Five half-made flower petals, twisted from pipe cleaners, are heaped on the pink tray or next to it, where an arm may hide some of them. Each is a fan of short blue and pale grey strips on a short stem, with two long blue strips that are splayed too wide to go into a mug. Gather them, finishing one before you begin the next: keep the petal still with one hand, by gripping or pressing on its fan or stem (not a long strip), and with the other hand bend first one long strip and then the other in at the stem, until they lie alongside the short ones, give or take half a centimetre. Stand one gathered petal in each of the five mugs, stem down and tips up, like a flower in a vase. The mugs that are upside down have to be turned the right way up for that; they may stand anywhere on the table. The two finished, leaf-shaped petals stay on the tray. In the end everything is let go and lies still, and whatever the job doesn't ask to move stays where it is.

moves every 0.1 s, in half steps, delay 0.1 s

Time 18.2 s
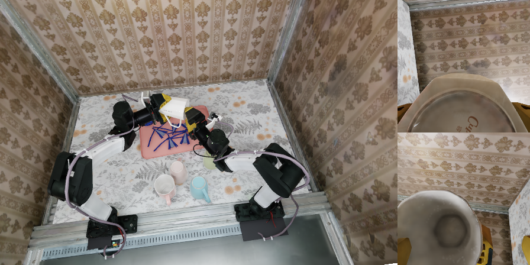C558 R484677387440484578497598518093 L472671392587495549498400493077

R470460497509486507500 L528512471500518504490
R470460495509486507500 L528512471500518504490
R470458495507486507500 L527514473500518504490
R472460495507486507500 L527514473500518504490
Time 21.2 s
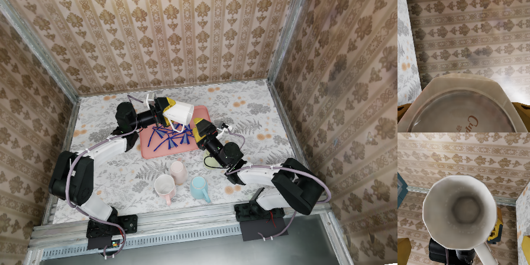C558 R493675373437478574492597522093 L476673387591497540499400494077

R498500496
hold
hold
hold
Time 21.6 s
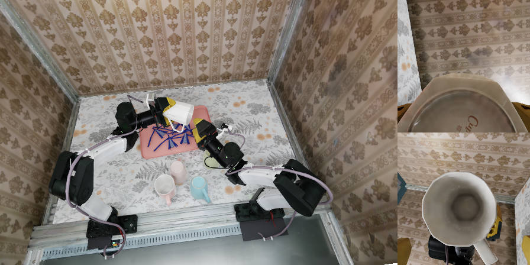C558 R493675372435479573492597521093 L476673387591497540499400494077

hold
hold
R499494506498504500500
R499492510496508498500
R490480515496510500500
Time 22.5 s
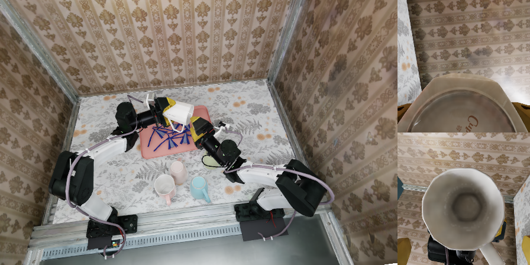C558 R490673373435480574493598520093 L476673387591497540499400494077

R473486539502506500500
R475482541502506500500
R475474539504506502500
R484476532504506502500
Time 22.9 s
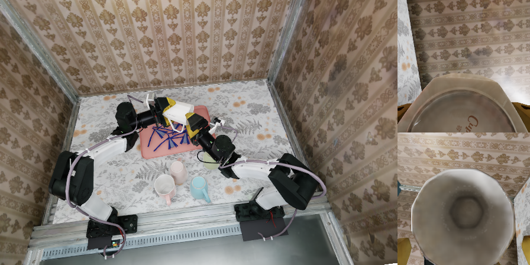C558 R485672377435481574494598519093 L476673387591497540499400494077

R488484533504506502500
R490488531502506500500
R488486535502506502500
R493482527504506502500
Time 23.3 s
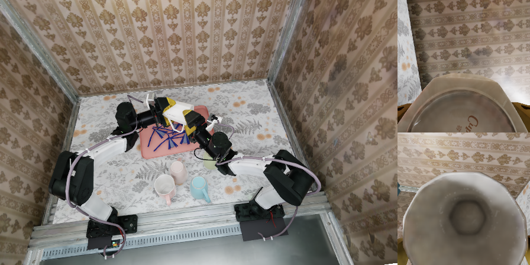C558 R483672380435482574494598519093 L476673387591497540499400494077

R491484529504506502500
R491488529502506502500
R491486529502506502500
R495488528502506502500
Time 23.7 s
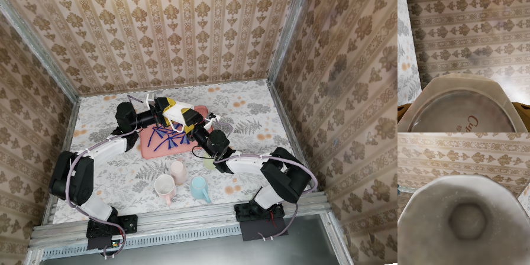C558 R481671381436482574494598519093 L476673387591497540499400494077

R497490526502506500500
R499494524502506500500
R497492522
R498492520
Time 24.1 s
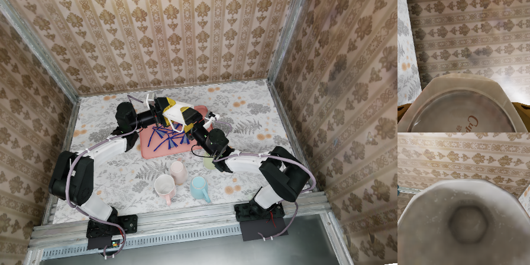C558 R481671382436482575494598519093 L476673387591497540499400494077

R498490520
R500488520
R500490516
R501494510
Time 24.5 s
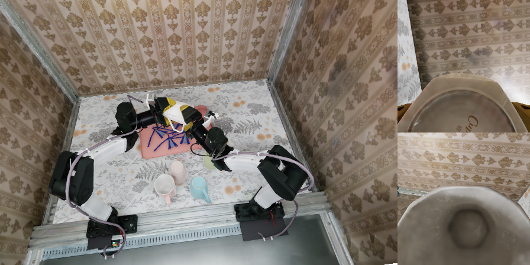C558 R481671384437481575494598520093 L476673387591497540499400494077

R502498504
hold
hold
hold
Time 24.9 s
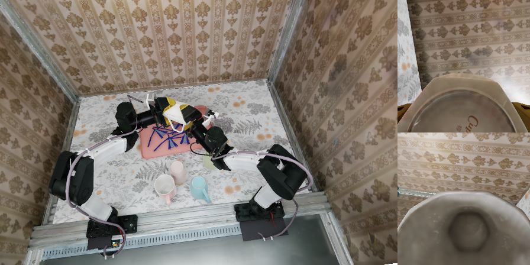C558 R480671385437481575495598520093 L476673387591497540499400494077

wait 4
R500496500500500502460
R500496500500500502460
R500498500500500502460
R500498500500500502460
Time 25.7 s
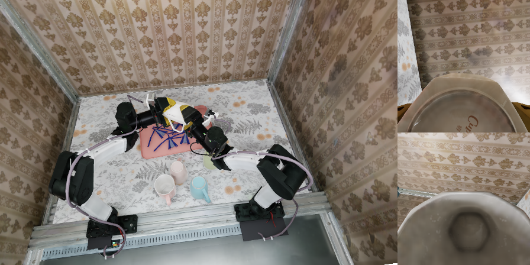C558 R480670385437481575495598520081 L476673387591497540499400494077

R500498500500500502460
hold
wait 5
R500496500 L500502498500500500517
R500496500 L500502498500500500517
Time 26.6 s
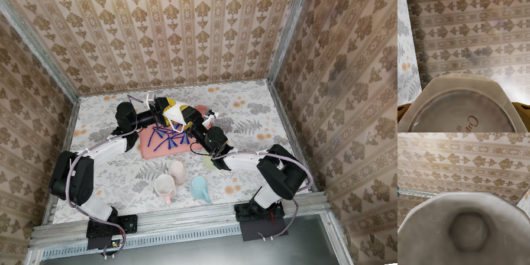C558 R480670385437481575495598520081 L476673387591497540499400494078

R500494500 L500504500500500500515
R502482498 L500510500
R502482498 L494510497
R502482498 L489510495
R508482499 L477512489
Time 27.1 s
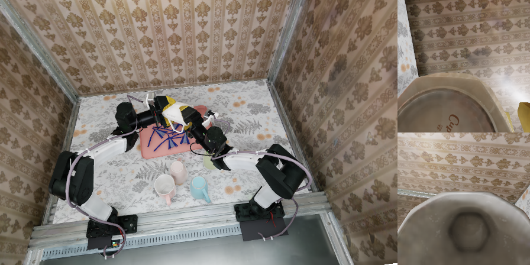C558 R480672385437483576496598519081 L476672387591496540499400492093

R512480501 L463510486
R523480509504500500490 L450506476498500504500
R531478514506498499490 L443500467
R540482521505494491490 L447500458503506506500
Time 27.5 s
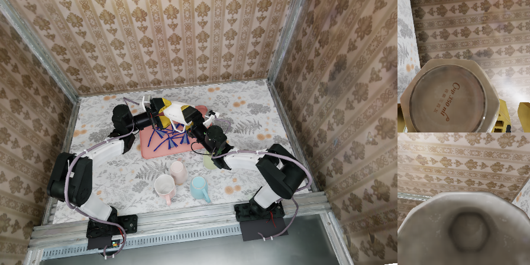C558 R482674388438487578499599516081 L471674386591496542499400493093

R540484523506488483490 L453510454503508510500
R537486526505484470490 L469524454504510519500
R531482528508480463490 L483534454503510525500
R523478529511476457490 L503546454504510531500
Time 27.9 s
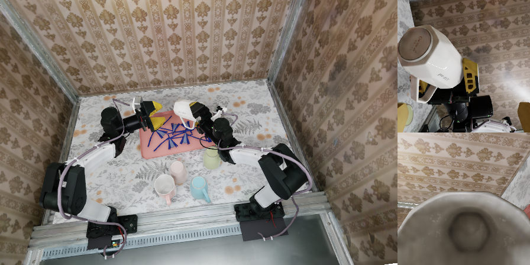C558 R491681397439500579512599510081 L464672382591497541503401486093

R521478529511474455490 L517556456506510537500
R521488529510474453490 L529566457507510541500
R521500531506474448490 L537566458507510543500
R520514535504474446490 L539560460511508546500
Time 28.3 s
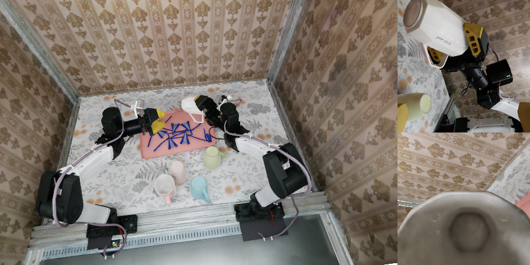C558 R498682405436515576534594510081 L466677376593508536517404478093

R520528539500476446490 L536550466515506546500
R522538539497476443490 L534540470519506546500
R524538537497476443490 L532536471521506547500
R526534537498476445490 L530538471521504547500
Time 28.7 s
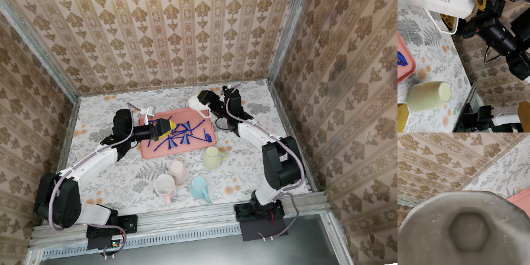C558 R504688415439535571557582509081 L473685371592523532534411469093

R530530538498476445490 L530540469521504547500
R532532538496476445490 L528538469521504547500
R532532538496478445490 L528534471521504547500
R536534538496478445490 L525532473523504547500
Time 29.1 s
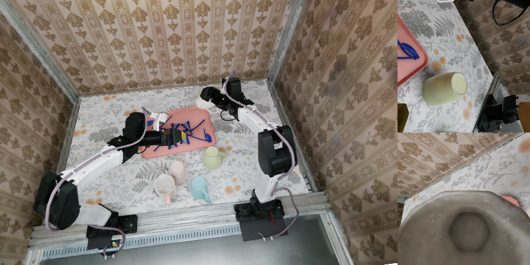C558 R509694424446553565576564511081 L480691366587538531549423458093

R540536541494482445490 L523534475523504547500
R544538541493482443490 L523538475520504549500
R547538542493484443490 L521542476520502549500
R548538538493484443490 L523546478520502551500
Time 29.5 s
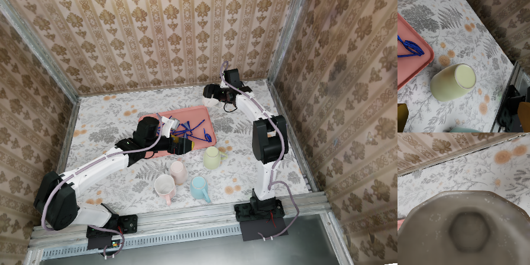C558 R515700434458567561589543515081 L486694361581549533559440446093

R550538538491484443490 L520554480518502552500
R550542534490486445490 L520556480518502552500
R549544532490486446490 L518554480518502552500
R542554517489490454490 L516552482518502550500
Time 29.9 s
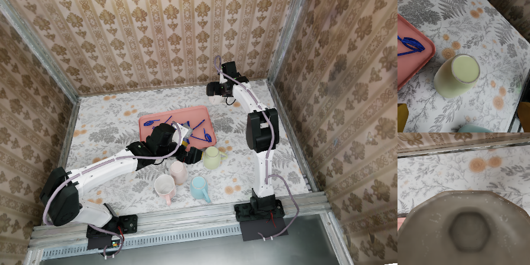C558 R521706444473577557596520519081 L493699356572560535566459437093

R535558510490490463490 L516550484518500550500
R527542497491492475490 L503540492513498540500
R517536494494494483490 L498536496512498536500
R511526495497496492490 L496534498510498533500
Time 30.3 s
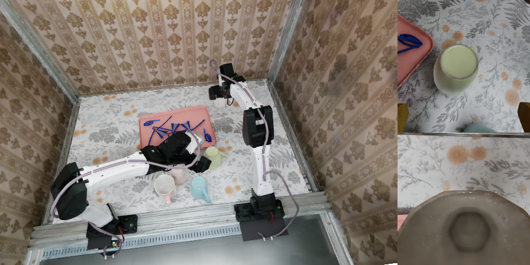C558 R525716446484583553597505522081 L498704353562568539569476432093

R508524497501496494490 L502532498510500533500
R506524497500496496490 L499528494507500527500
R506528497 L494528497505500525500
R504522496 L492526499503498523500
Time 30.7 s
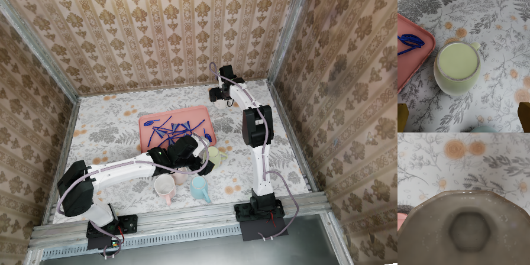C558 R526719446485584552597503522081 L501707353556571543570486430093

R504520500 L496528500503500523500
R504524496 L500528496501500522500
R504522496 L498526498502500520500
R504522496 L498526502500500518500
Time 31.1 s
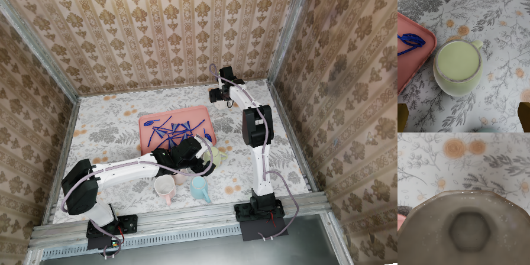C558 R526720447485583553597503522081 L502709353553572544571491430093

R504518496 L494524501500500516500
R504516496 L494518501500500514500
R505516495 L492512501500500514500
R505516495496496496490 L492510499501498512500
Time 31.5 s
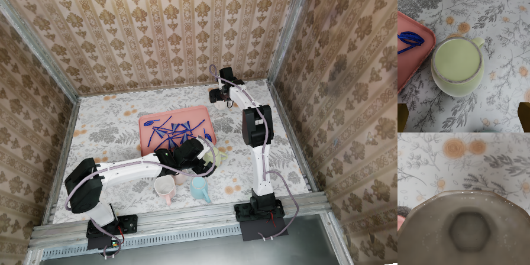C558 R526721447485583554597503522081 L502711353552573544571493429093

R505514495 L494510499501498512500
R504508496 L492510499499498512500
R504508496 L492510497499500512500
R504508496 L490510497499500510500
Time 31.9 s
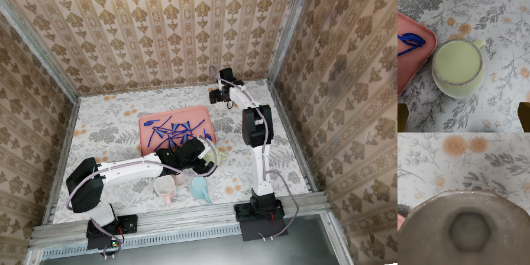C558 R526722447485583553597502524081 L503711354550574545571494430093

R505508495 L491510495499500506500
R505508495 L494508497
R505508495 L498504498
R504508496 L498504498
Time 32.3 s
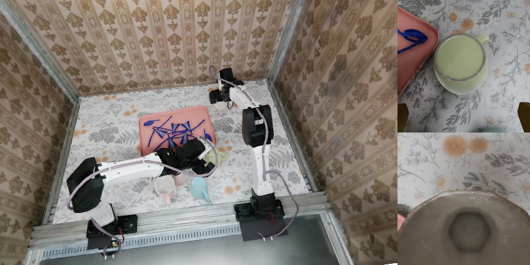C558 R526722447485583553597502524081 L502712353548575545571496430093

R502506496
R503508494
R502506496
R502508496
R502506496
R502506496
R502506496
R502506496
R502506496
R502506496
R502506496
R502506496
R502506496
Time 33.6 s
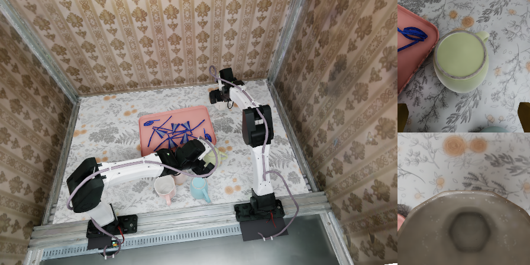C558 R526722447485583553597502524081 L501713353547576545571497430093

R502506496
R502506496
R502506496 L511498509500500496500
R502506496 L520500514503500494500
R502506496 L533514528503500492500
R500506496 L544526539503500492500
R500506496 L547534546503502492500
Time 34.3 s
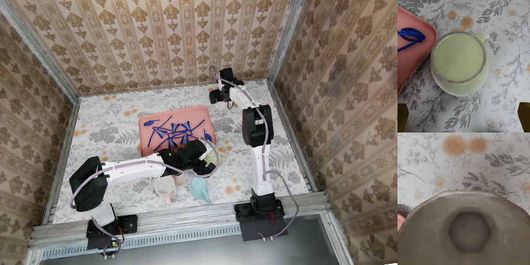C558 R526722447485583553597502524081 L503716354547576545571497430093

R500506496 L551528548503502490500
R500506496 L550514552505502489500
R500506496 L550506552505500489500
R500506496 L545504548503500488500
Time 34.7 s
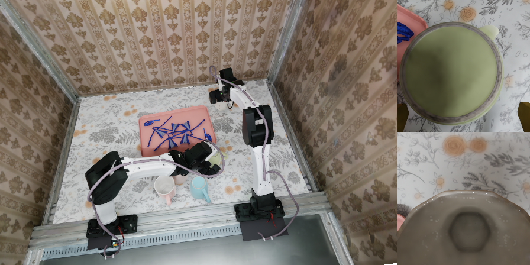C558 R526722447485583553597502524081 L507726358545577544571498430093

R500506496 L538506541503502490500
R502504496 L526504533501502492500
R500504496 L521498529501502494500
R500504496 L519488524501502492500
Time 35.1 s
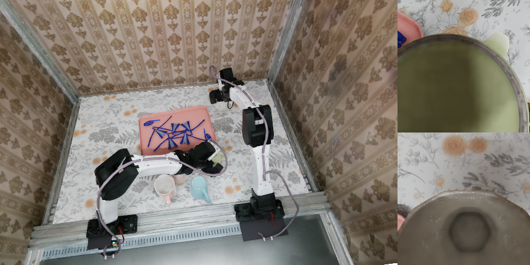C558 R526722447485583553597502524081 L510731361545577544571499430093

R500504496 L520482522501500492500
R500504498 L518480522501500492500
R500504498 L518482522501500492500
R500502498500502500514 L516484520501500492500
